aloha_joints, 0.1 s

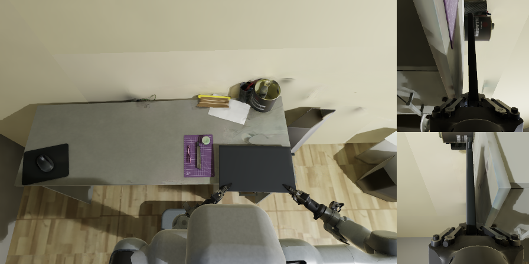R joints -52 7 -53 73 129 -19 -87, 307 -376 39, 61 79 -1, -1 -1 -100, 15. L joints 81 -69 9 -103 -88 6 15, 312 -125 36, 66 -75 0, 1 0 100, 14. Camera 47 17 1242, 41 1 -91, 1 -100 -1
[1.416, -1.199, 0.163, -1.798, -1.541, 0.099, 0.262, 0.16, -0.908, 0.118, -0.921, 1.271, 2.245, -0.335, -1.514, 0.16]

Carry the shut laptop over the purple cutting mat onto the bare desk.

[1.406, -1.209, 0.175, -1.776, -1.522, 0.093, 0.276, 0.00, -0.958, 0.140, -0.868, 1.236, 2.247, -0.347, -1.527, 0.00]
